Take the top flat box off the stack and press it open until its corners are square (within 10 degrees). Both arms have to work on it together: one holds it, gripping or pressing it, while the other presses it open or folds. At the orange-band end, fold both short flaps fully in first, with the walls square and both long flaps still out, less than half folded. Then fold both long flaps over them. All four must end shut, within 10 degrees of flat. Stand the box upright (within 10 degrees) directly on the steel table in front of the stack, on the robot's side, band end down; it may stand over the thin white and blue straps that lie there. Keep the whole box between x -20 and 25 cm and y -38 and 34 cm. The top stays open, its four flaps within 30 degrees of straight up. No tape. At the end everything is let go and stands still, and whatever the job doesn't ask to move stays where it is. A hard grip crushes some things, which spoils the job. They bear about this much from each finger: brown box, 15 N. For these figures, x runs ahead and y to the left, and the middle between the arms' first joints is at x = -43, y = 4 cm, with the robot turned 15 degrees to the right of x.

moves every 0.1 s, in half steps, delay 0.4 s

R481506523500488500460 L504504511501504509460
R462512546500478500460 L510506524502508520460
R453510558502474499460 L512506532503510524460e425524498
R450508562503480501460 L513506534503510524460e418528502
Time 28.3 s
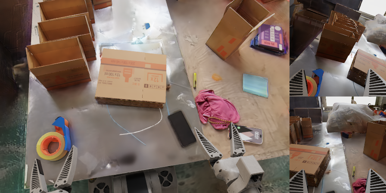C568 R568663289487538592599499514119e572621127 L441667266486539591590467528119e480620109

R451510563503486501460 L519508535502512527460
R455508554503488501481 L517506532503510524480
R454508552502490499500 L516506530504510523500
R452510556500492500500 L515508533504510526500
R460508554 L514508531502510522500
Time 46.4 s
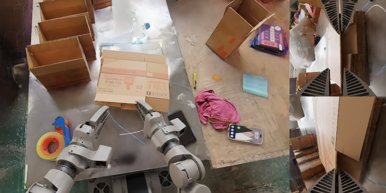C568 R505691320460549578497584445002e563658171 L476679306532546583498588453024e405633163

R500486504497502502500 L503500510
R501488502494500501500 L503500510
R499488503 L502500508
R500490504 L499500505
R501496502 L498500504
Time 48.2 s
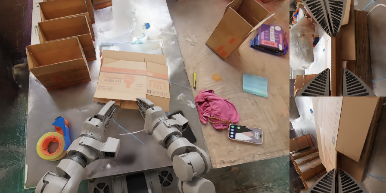C568 R505686321460554574497580440002e559659176 L481683314532546583498588452024e409640171

R499504498518500499500 L513510539
R497514488517500497500 L513510534
R493518483520498498500 L509508527512500500493
R492518486521498497500 L509504523518500499493
R492522482519496496500 L510512513515500498500
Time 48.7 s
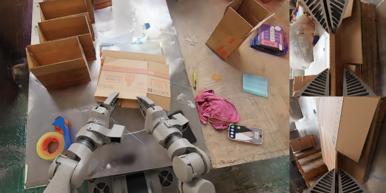C568 R506685322461550577496582444003e560658174 L484688325531546583498588452024e413645181

R491516484512496497500 L509510507511502498500
R492516486510498497500 L508508505509502499500
R494512490511498498500 L506506506510500501500
R493512488512498500500 L508508505511500498500
R493512488512498497500 L508508505511502498500
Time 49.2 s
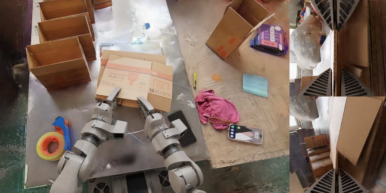C568 R506686321461536585496591459003e566657166 L486690332531537588499592462016e417648184

R493514488512498497500 L508508505509502499500
R491512489509498499500 L506506503507500500500
R491512489502498499521 L504500502504500500490
R490508492499498498521 L503498501502500499490
R490506492500498500513
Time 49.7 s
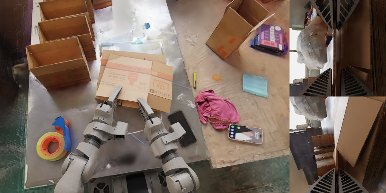C568 R507687321462527588497595470003e568656164 L487691334531529591499595470016e418649184

R493504492
R493504492
R493504492
R495502496
R496500498
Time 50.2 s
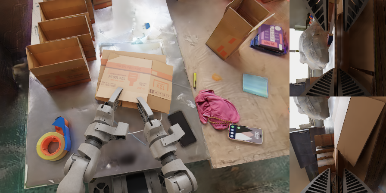C568 R506688321462525589498596472022e568656164 L487692334531526591499596473004e419650184

hold
hold
hold
hold
R509494472
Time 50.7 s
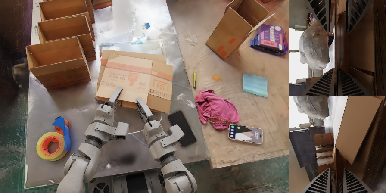C568 R506688320461525589498596472022e569655162 L487691334531526591499596473004e419650184

R516486444
R520486432
R538490438 L500488500504500500500
R554494445 L499476498507500500500
R564496451 L499468498509502499500
R541498467 L499478498507500500500
R545496478502488496477 L498464497509500499500
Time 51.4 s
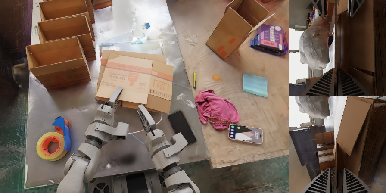C568 R508685310461524589497596472022e573651155 L488691334531526592499596473004e419650184

R564490486508476498477 L495440496513500499500
R554492485507476496494e582490510 L494442497512500500500
R543492486507476496500e572488516 L491444493512502500500
R552488493506476499500 L487434494513504502500
R555488495507476496500 L488432491512506500500
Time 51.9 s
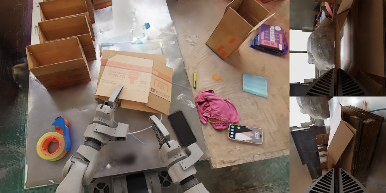C568 R521683302457523587498596474003e584645147 L488683334532518593500598481004e418649182

R553484499507474496500 L489440474509516499500
R558480503508472498500 L489444458506522499500
R550482506507476496500 L492460458504522500500
R548478514507476496500 L497470448503522501500
R553468520508474498500 L494470439503524501500
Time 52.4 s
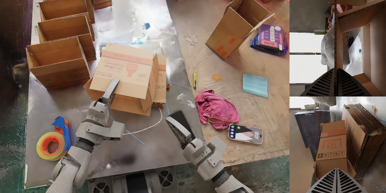C568 R535680300440519578504598480000e605642154 L485666332535508593500600491004e413645178

R550470522510476497500 L499478443503522501500
R546470524510476497500 L499484440502522499500
R553464531511474498500 L495482433502522499500
R550462533508478498500 L497488439503520501500
R505458532509478495500 L497494437500522500500
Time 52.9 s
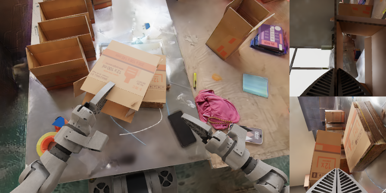C568 R548674302425515564509599487000e623638169 L482655321552503585500600496004e401630173

R463450529510478497500 L494488431502524499500
R457450525509480499500 L497492439502520499500
R451454524509480499500 L498494438500520500500
R439458519511478498500 L497488432502522499500
R446458518511482498500 L497494437502520499500e497488488
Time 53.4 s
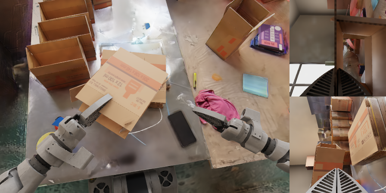C568 R554667306414513549512599495000e631634189 L481648306567499574502600500004e395617169

R445464516511482498500 L499498436502520499500e502498487
R439474511509482499500 L497490437503520498500
R444470515511482498500 L496492442502520499500
R469474514509490499500 L497498467500512500500
R475478513507492500500 L498502489e505514492
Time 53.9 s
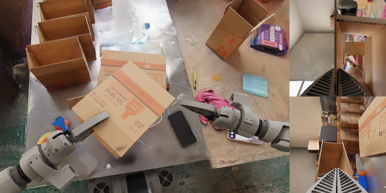C568 R541660308406512533513599502000e632634205 L480644290579496561503600502004e393609168

R470490504504492500500 Le507522489
R471486506505492501500
R475488505504492500500e497492527
R480488505504494500500e503486524
R489484513506496499500
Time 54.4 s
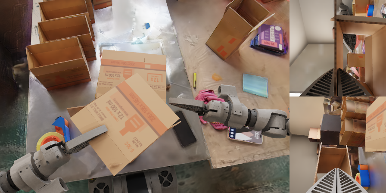C568 R530658309403511523513599507000e628635216 L480643281585495552505600503004e393608167

R489488509
R490492506
R488496503503496501500
R488494503
R490490506e504488514 Le503510494
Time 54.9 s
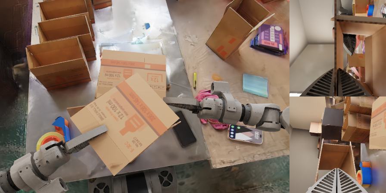C568 R525656309402511517513599510000e627635221 L480642281585495552504600503004e393610166

R493494504e508486509 Le503510494
R499490510
R500490507
R499494505
R499496505
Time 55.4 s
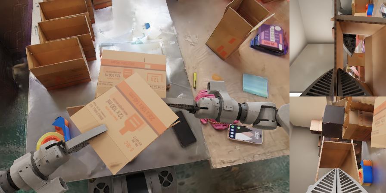C568 R522657308402510515512599511000e626635223 L480643281585495552504600503004e393611166

R499496505
R499496503
hold
hold
hold
hold
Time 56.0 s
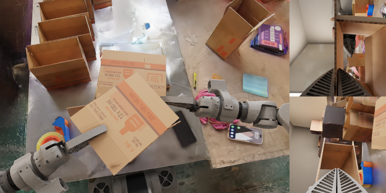C568 R522656309402510515512599512000e627634224 L480643281585495552504600503004e394611166

R509488504491500508524
R518476508481504516524
R514462501478502522518
R508460490478500522500
R487472478484500516500e512492488
R469490467492500510500e517490478
R465504465
R470504469
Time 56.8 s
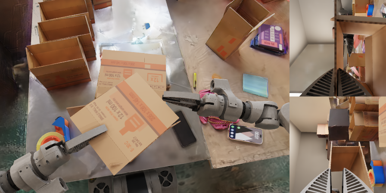C568 R525649310401500517500600500022e626634224 L480643281585495552504600503004e394611165

R479506475
R485502483
R486502485
R492502491
R497502495497500499482
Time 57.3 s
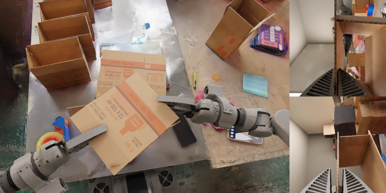C568 R518646304402494516493600495023e629633220 L480643281585495552504600503004e394611165

R502502499499500498482
R502504499500500500495
R502504499
hold
hold
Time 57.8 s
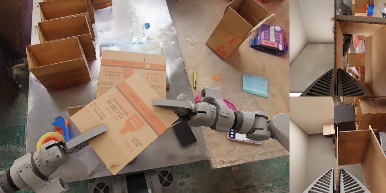C568 R515645301402495516494600494007e630633218 L480643281585495552504600503004e394611165

R503494501502500496500
R501486502507500491500
R501482502508500490500
R501484502508500490500e507490496
R501492502503500494500e502500496
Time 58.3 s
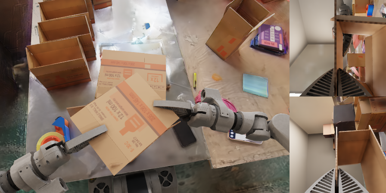C568 R516646301401495516494600494003e630632218 L480643281585495552504600503004e394611165

hold
hold
hold
hold
L500498500500500500508
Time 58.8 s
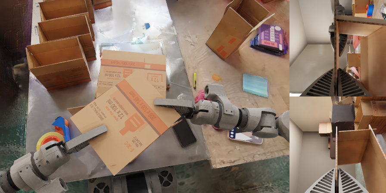C568 R516642301401501516501600500003e632630218 L480643281585495552504600503004e394611165

L500496500500500500508
L509496504500506500506
L518496508500512500500
Re492514495 L519492512500514500500
Re490516494 L517488513503514501500
R500502496 L511490510503508501500
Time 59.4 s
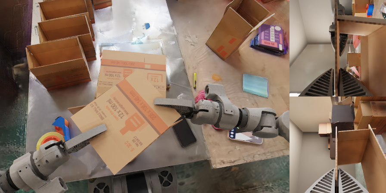C568 R516642301401501516501600499003e632630218 L480643281586495551504600503010e394611166

R501502497 L503492505
L502500499500502500496
L502502496
L502502496
L502502496
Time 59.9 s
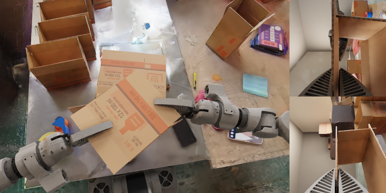C568 R516642301401500516500600499003e631631217 L484642284590495544504600503011e393612175

L502500496
L502500496
R500500500500500500521 L502500496
R498500501500500500521 L502500496
R498500501500500500512
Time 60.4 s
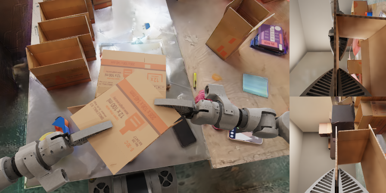C568 R516642301401500516500600499003e631632217 L484642284590495544504600503004e393612176

hold
hold
hold
R519498517
R537498531
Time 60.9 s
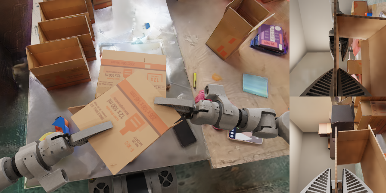C568 R516643301401501516501600499022e630632218 L484642284590495543504600503004e393612176

R545498541503500498500
R546498543507500496500
R531518528509500492486
R513532511510500489486
R504532500509500492494e505494497
R500524500507504496494
R498528497504508495493
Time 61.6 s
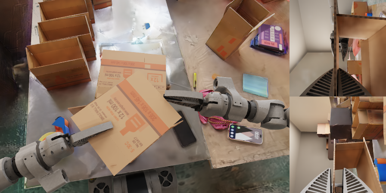C568 R525645309401504516504600502019e629631222 L484642283590495543504600503004e393612176

R499526494504508495500
R500524493502506496500
R500520496502506496500
R501516497
R500516496502504499500e497510483
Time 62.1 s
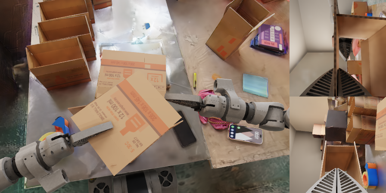C568 R526651309402508519510599509000e630631220 L484642283590495543504600503004e393612176

R499512498502504499500e497512483
R498512497502504499500
R499510498
R500506500
hold
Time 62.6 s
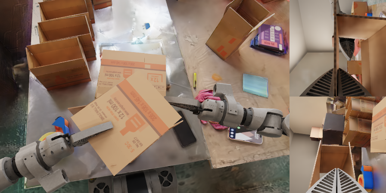C568 R525655309403510524512599510000e631631216 L484642283590495543504600503004e393612176

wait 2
R475504482500502500500
R452510466
R463508469
R490518492
R506528506
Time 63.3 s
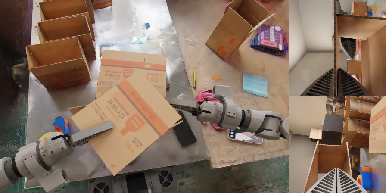C568 R525657308404510525513598511000e631633214 L484642283590495543504600503004e393612176

R510532506
R511524503
R510520501
R509518499
R508516498498500504500
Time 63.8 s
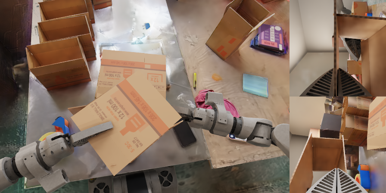C568 R520662305404511526514598511000e630635210 L484642283590495543504600503004e393612176

R507514496494500506500
R530492487490500511500
R551472479488500514500
R558470477488500514500
R554476466489500509500
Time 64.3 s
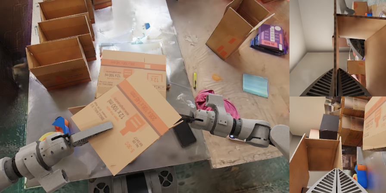C568 R523667305404509526512599510000e629636210 L484642283590495543504600503004e393612176

R552472458492500507500
R550474447493498504500e524472458
R530490461494498501500e509490469
R523502449
R525496436
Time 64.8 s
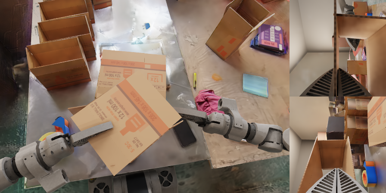C568 R535659301404501526502600503000e633632207 L484642283590495543504600503004e393612176

R520504444
R490514455
R466506466
R457500498
R455498529
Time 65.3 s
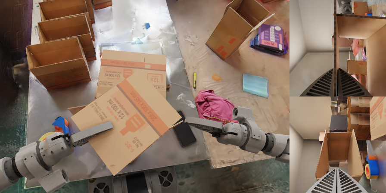C568 R543655290403500526501600501000e636627198 L484642283590495543504600503004e393612176

R449494544
R449486547
R447486531
R447486520e482528513
R451490503e484524500
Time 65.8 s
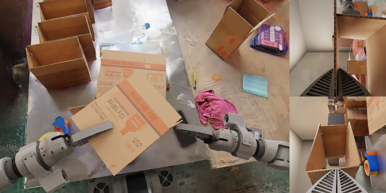C568 R535658288403501525501600498000e636628196 L484642283590495543504600503004e393612176

R459488494
R475494524
R487498556
R495488582
R497482558
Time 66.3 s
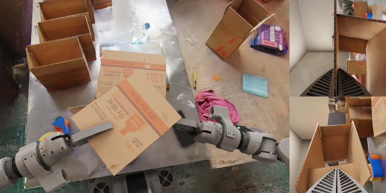C568 R522657292403501525501600500000e632633201 L484642283590495543504600503004e393612176

R493482555
R487494561
R486488578
R489484560
R481484555
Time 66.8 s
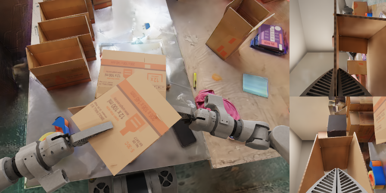C568 R520657304403501526501600499000e628637211 L484642283590495543504600503004e393612176

R472494558
R464490570
R475486552
R470486548
R462494553
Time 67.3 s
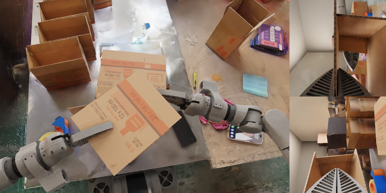C568 R516657318403501526501600499000e620641223 L484642283590495543504600503004e393612176

R455490561
R469486542
R459488529
R442496527
R436496533
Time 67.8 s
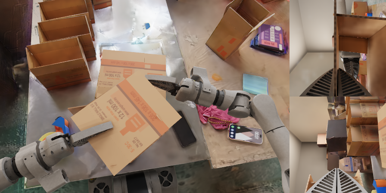C568 R509658332403501526501600499000e609643236 L484642283590495543504600503004e393612176

R439492515
R439492494
R478494462
R519500442
R528508460
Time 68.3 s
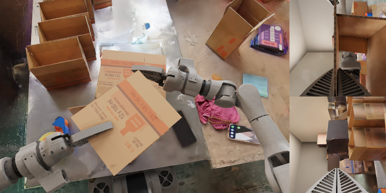C568 R497657339403501526501600499000e600643243 L484642283590495543504600503004e393612176

R529514459
R536502455
R529506462
R521510464
R518502468
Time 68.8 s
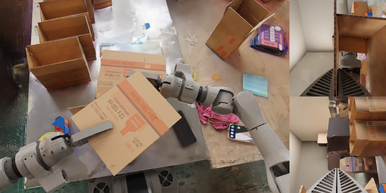C568 R495655331403500525500600500000e603646237 L484642283590495543504600503004e393612176

R517504467
R514502473
R510500482
R504500486
R499498487
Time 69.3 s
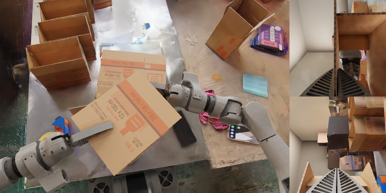C568 R500656322403501525501600500000e611646228 L484642283590495543504600503004e393612176

R499498487
R499498491
R499500491
R499498491
R499500491
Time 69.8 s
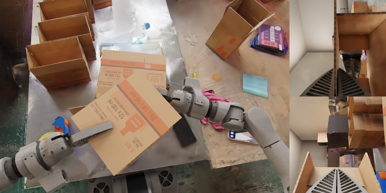C568 R501656318403501525501600500000e614646224 L484642283590495543504600503004e393612176

R501500495
hold
hold
R502498503
R502496503
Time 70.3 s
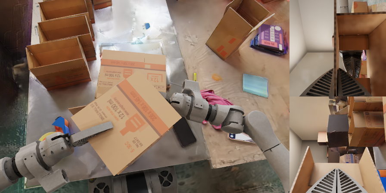C568 R500656315403500525500600500000e614647222 L484642283590495543504600503004e393612176

hold
hold
hold
hold
R522504513
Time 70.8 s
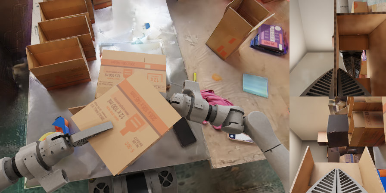C568 R501656315403501525500600500000e615646222 L484642283590495543504600503004e393612176

R542508524
R557520518499500503500
R562530503
R562540496495500503500
R544528495
R534540491497498502500
R534556487496498505500
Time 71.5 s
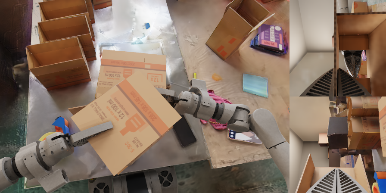C568 R509659318403499526499600499000e615645224 L484642283590495543504600503004e393612176

R535562489494500506500
R514564489492500510500
R493568488490498511500
R483552491492498510500
R469518483493500509500
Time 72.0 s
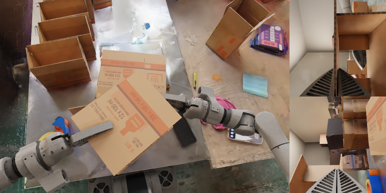C568 R521669317404497526496600496000e614646224 L484642283590495543504600503004e393612176

R456502468493500509500
R473480474492498510500
R495458491490498511500
R502440499493500511500
R497442490493498509500
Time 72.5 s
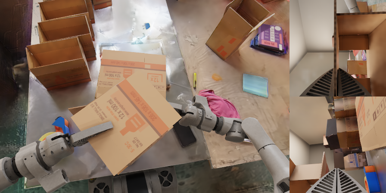C568 R519681314404492527489599490000e608649226 L484642283590495543504600503004e393612176

R488450479498498501500e541482476
R482456478501498495500e548476472
R480472474506498487500
R479474475511500484500
R475482473512500486500
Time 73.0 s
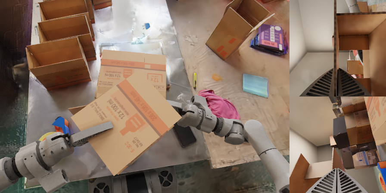C568 R516668312405485527480597484000e610649221 L484642283590495543504600503004e393612176

R473492470511498484500
R505488497511498484500
R537476527512500486500
R530482524508500490500
R532464527508500490500
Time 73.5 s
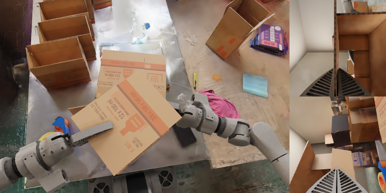C568 R511660307404493526491599492000e620644215 L484642283590495543504600503004e393612176

R544446535509498488500
R538424533512498486500
R527418521511500487500
R503420501515500482500
R489434486520498474500e528458493
